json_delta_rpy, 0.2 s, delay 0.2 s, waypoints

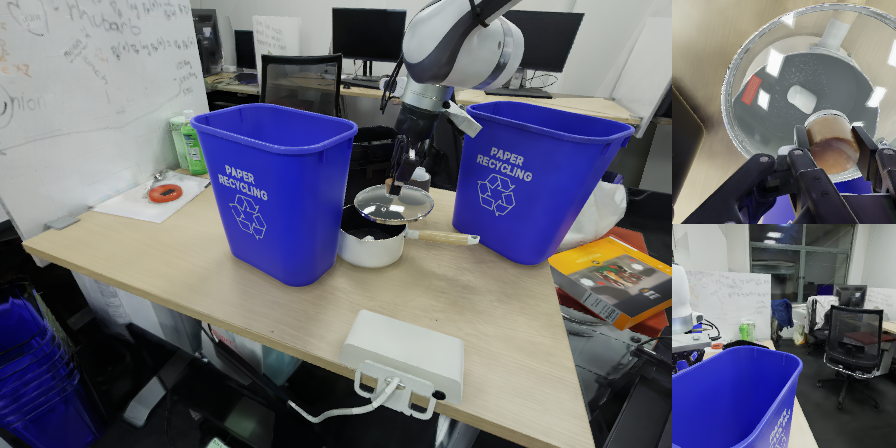R 670 14 173, 12 13 -98, -75 67 -1, 36. Camera 266 505 469, 65 -54 -54, -62 -78 3

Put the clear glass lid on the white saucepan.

{"arm": {"position": {"x": 21.9, "y": 1.4, "z": 4.9}, "rotation": {"roll": 0.6, "pitch": -1.0, "yaw": 1.9}, "grip": 0.00}}
